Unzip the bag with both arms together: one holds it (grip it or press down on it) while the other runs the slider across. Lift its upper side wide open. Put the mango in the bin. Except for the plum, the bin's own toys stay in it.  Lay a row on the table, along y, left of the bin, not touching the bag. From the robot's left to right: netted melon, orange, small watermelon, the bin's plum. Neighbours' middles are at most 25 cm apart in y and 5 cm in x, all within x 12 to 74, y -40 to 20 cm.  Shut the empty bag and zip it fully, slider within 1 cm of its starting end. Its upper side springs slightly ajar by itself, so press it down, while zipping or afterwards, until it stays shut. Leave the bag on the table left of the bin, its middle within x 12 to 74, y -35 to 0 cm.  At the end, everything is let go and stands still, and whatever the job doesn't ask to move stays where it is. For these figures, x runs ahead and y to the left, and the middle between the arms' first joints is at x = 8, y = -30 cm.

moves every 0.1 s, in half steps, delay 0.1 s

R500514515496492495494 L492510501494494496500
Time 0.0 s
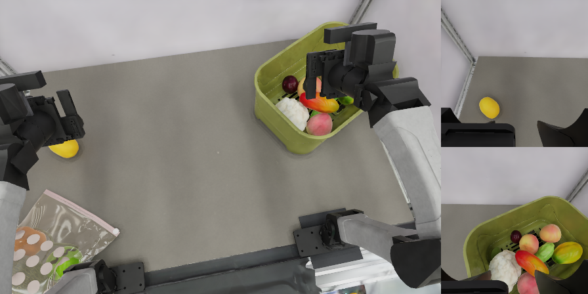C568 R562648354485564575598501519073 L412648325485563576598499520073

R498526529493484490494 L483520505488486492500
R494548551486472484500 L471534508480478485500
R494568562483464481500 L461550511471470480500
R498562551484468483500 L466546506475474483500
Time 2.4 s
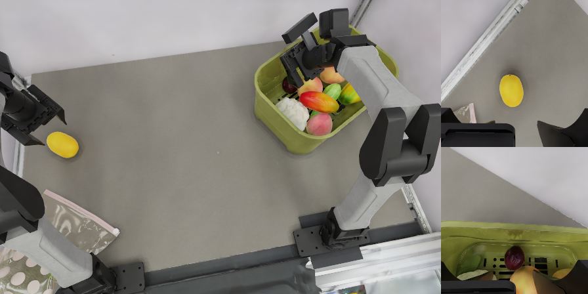C568 R559677381467580550575490566066 L389676331483597516560497580073

R501504497 L485538500493492499500
R501504497 L485540496490492498500
R501504497 L486544493488492497500
R501504497 L488538492490492498500
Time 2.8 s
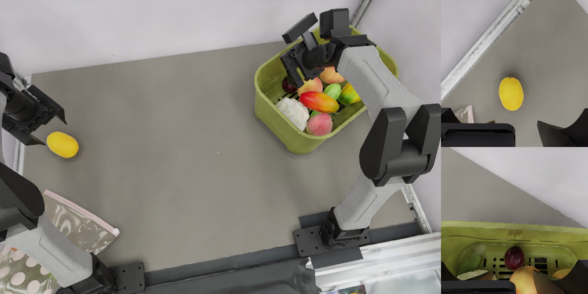C568 R559677381467580550575490566066 L388678332483597515558498581073

R500504496 L489530494492494497500
R500504496 L490524493493496499500
R501504497 L492524492493496499500
L492524492493496499500
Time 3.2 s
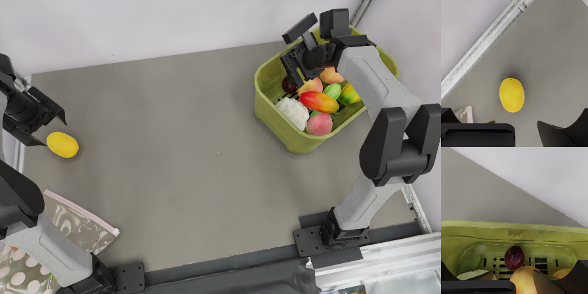C568 R559677381467580550575490566066 L387679332483598514558498582073

L492524492493496499500
L492522492493496499500
L495518493495498498500
L498510496
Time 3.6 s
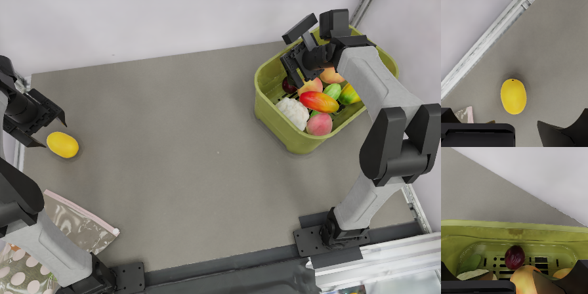C568 R559678381467580549575491566066 L387681332483598512557500582073

L501504497
L501502497
L501502497
L501502497
L502502499
L501504497
L502502499
L502502499
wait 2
R500518504 L497520499
R503536512499498498500 L494538501
R502558514495496498500 L489556500
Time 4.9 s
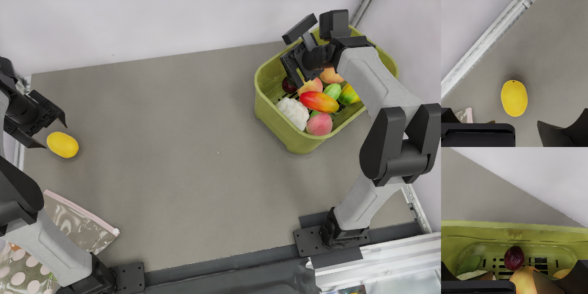C568 R559679382467580551575490565066 L386684332483598512556500583073

R502568514494496496500 L487560501
R500556509495496498500 L491548500
R497544508 L495540498
R496532511 L496532502
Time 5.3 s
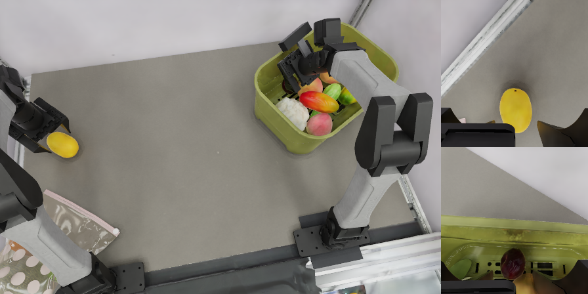C568 R560688384467582548574491567066 L384693332483598511555500583073

R496530511 L495530502
R495526504 L498522501
R495524502 L497518499
R495522502 L498516501
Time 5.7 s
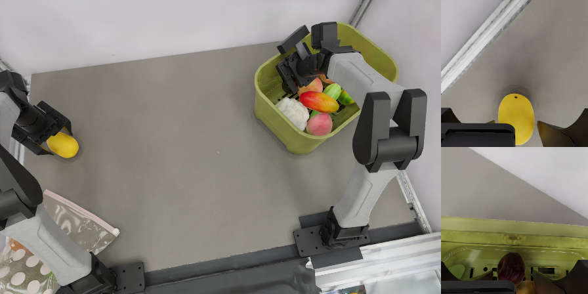C568 R559692386467581549574490567066 L383698333483598510555501583073

R494526501 L497518503
R495528498 L498520501
R494532496 L498520501
R494534496494498501500 L498518501
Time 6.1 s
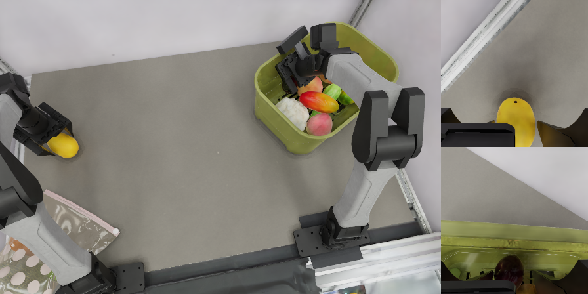C568 R559693387467580550574489567066 L382700333483598511555500583073

R494532492493498499500 L498512501
R495528489491498500500 L500506500
R495522489493500499500
R494514492
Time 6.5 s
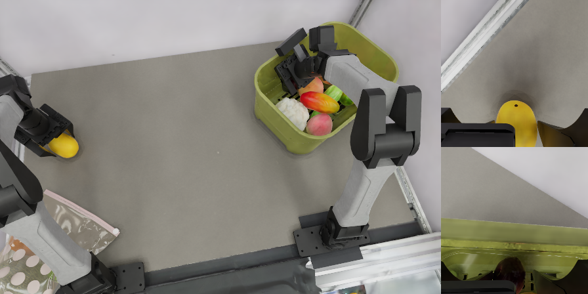C568 R559696387467581549574489567066 L382702333483598510555501583073

R494510492
R495508493
R496506495
R497506497
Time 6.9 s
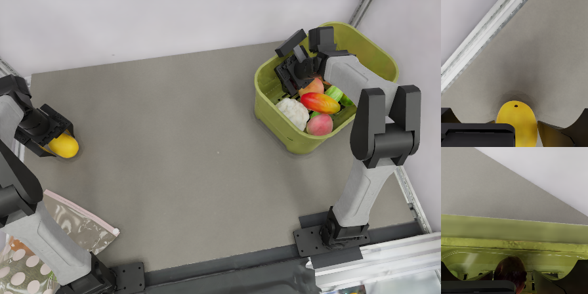C568 R559696387467581549574490567066 L382702333483598510556501583073

R498506496
R501506497
R501504497
R501504497
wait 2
R500502500500500500460 L500500500500500500460
R499500498498500501460 L500500500500500500460
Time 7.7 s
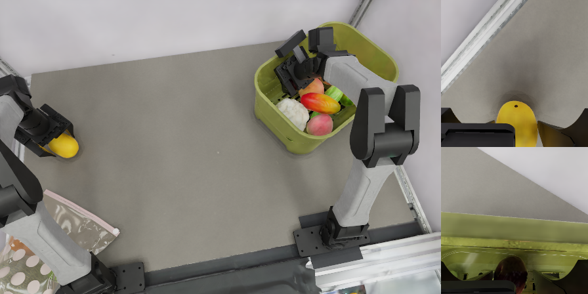C568 R559697387467581548574490567052 L382702333483598510556501583061

R499500498500500500460 L500500500500500500460
R498498501501500502460 L500500500500500500460
R499498503501500502460 L500500500500500500460
R499498503501500502460 L500500500500500500460
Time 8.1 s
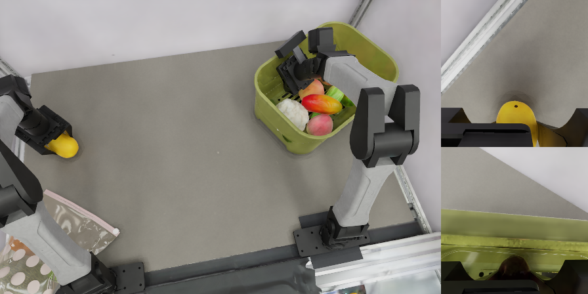C568 R559697386467582547574491567047 L382702333483598510556501583058

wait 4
L500480500
L500460500
L520436500
L533412511505500502490
L556418517511498504490
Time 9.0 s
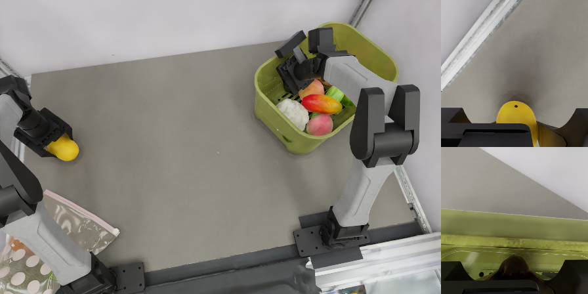C568 R559697386467582547574491567047 L384700329486599505556504583058

L577428525516498506490
L592440521516498506490
L597458507511498504490
L595468502508496503490
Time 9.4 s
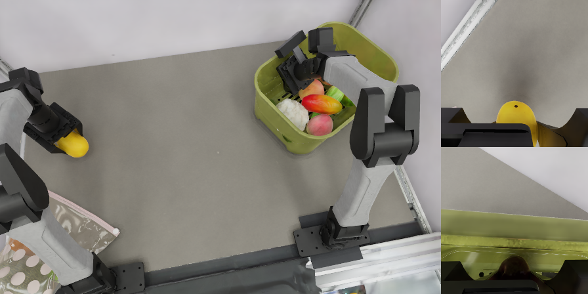C568 R559697386467582547574491567047 L398694330487599506558503582058

L592468501508494503490
L591466504511494504490
L589464504511494506490
L589464503511492506490
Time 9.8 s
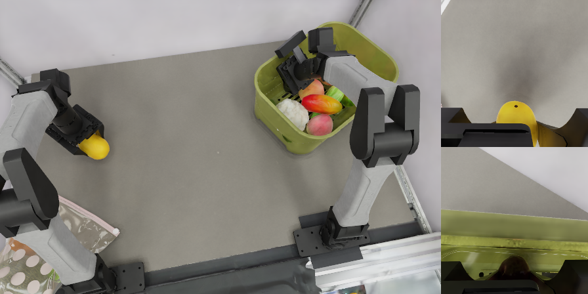C568 R559697386467582547574491567047 L411695329488599505558503581058

L589466503511492506490
L590468500511492504490
L590468500509492505490
L561468499509492505490
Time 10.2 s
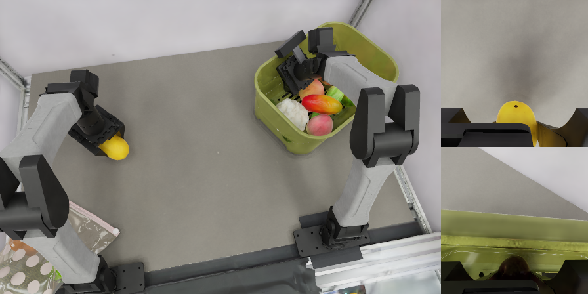C568 R559697386467582548574491567047 L426694329487599506558503581058

L561468499509492505490
L567468499511494504490
L583468496511496504490
L593468494510496502490
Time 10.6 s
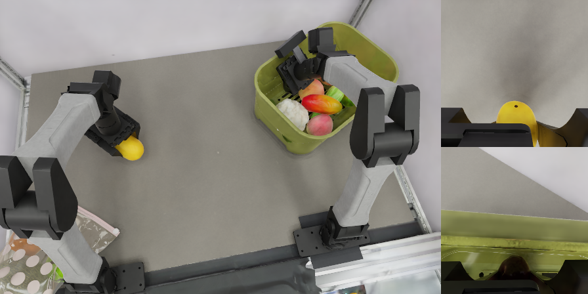C568 R559697386467581548574491567047 L436694328486599506557503582058

L593468492508494503490
L591468497511492504490
L591468504512492503490
L594468511514492502490
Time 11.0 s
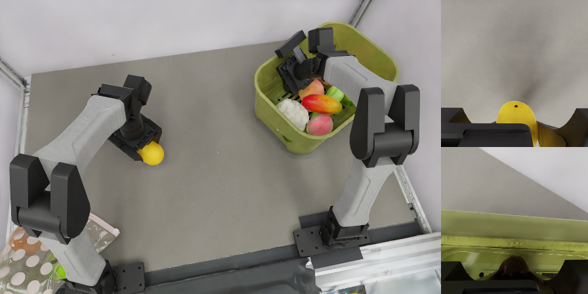C568 R559697386467581547574491567047 L451694325485599505558505581058

L595470513512492503490
L565480513510492502490
L566488510510494502490
L571490508508494503490
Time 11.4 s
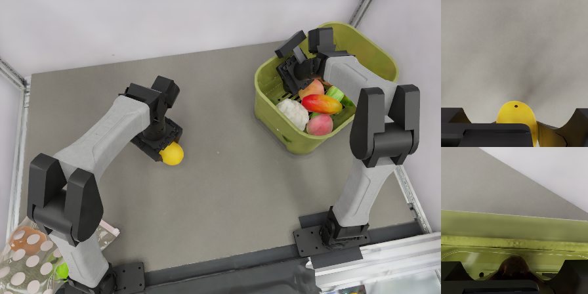C568 R559697386467581547574491567047 L464692324484599507558503582058

L580488508508496503490
L577500506509496500490
L558510507509494500490
L541514508507494501490
